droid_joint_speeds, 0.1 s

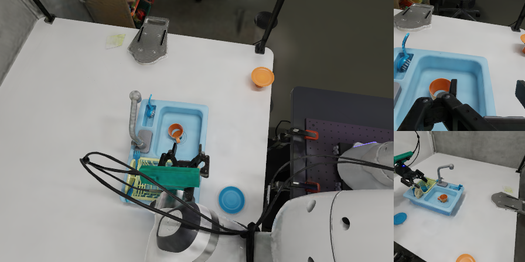R joints 37 42 -14 -104 -50 105 -42, 563 26 221, 2 -89 -45, -99 -8 11, 74. Camera 513 174 829, 5 -31 -95, -99 -15 0

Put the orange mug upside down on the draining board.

[-0.24, -0.27, -0.08, -0.42, -0.28, 0.70, 0.02, 0.16]
